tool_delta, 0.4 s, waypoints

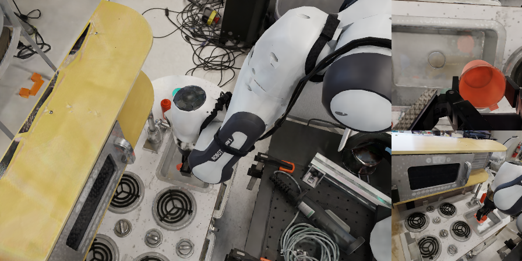R -11 940 411, 2 100 0, -24 0 -97, 58. Camera 1090, 0 88 48, 100 0 0

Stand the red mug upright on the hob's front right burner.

R485580496500498515460
